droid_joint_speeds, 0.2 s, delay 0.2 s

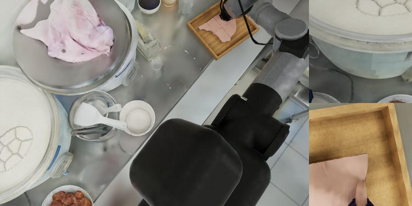R joints 2 -84 13 -64 -74 48 -79, 235 -745 52, 18 -41 -89, -46 -84 30, 9. L joints 45 67 59 -123 110 50 118, 346 404 300, 76 -33 -57, -41 -91 -2, 103. Camera 117 -4 1072, 14 -19 -97, -80 -60 0

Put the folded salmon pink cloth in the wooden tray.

[-0.09, 0.08, 0.03, 0.15, 0.01, -0.02, -0.11, 1.00, 0.00, 0.00, 0.00, 0.00, 0.00, 0.00, 0.00, 0.00]
